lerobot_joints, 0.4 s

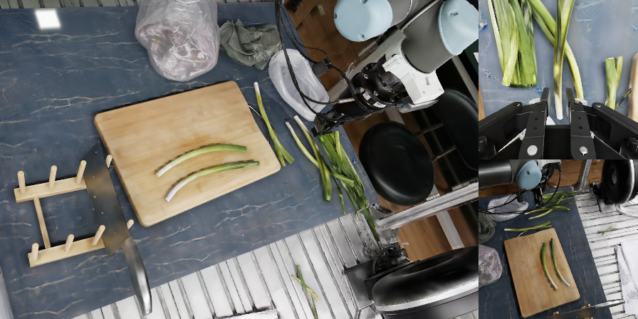R joints 16 -67 85 -106 -89 17, 578 276 60, -1 0 -100, 2 -100 0, 23. Camera 788 -391 762, -23 51 -83, 39 83 40
{"j1.pos": 16.1, "j2.pos": -67.3, "j3.pos": 84.7, "j4.pos": -106.1, "j5.pos": -89.2, "j6.pos": 16.7, "grip.pos": 26}

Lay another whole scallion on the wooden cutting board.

{"j1.pos": 16.1, "j2.pos": -65.7, "j3.pos": 88.3, "j4.pos": -111.3, "j5.pos": -89.2, "j6.pos": 16.7, "grip.pos": 26}
